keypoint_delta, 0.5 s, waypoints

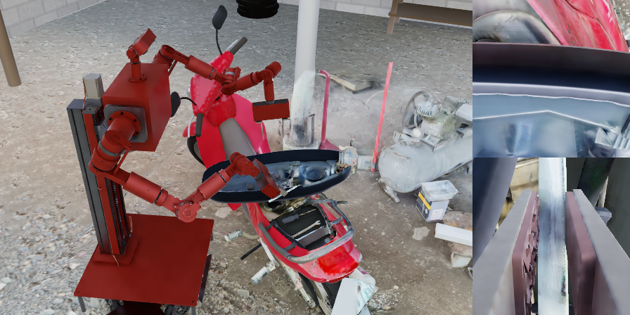R 193 1185 1480, 64 72 26, 30 8 -95, 10. L 172 1118 1818, 13 99 -2, 99 -13 0, 85. Camera 1937, 0 56 83, 100 0 0

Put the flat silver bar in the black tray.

R533536465507502483503496504 L500499499485501438515500562
